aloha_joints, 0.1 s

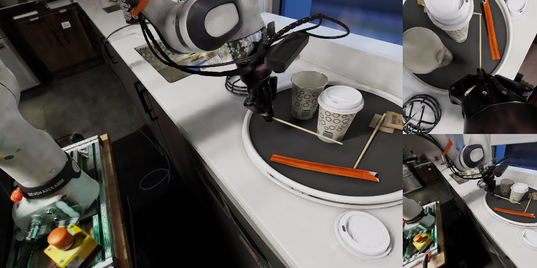R joints 6 10 -15 -133 -23 152 -110, 558 -114 85, 15 -25 -96, -86 -51 -1, 4. Camera 278 -488 473, 18 71 -68, 91 -38 -16
[0.099, 0.177, -0.258, -2.314, -0.402, 2.661, -1.915, 0.05]

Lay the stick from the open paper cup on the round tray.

[0.105, 0.247, -0.280, -2.300, -0.453, 2.721, -1.859, 0.00]
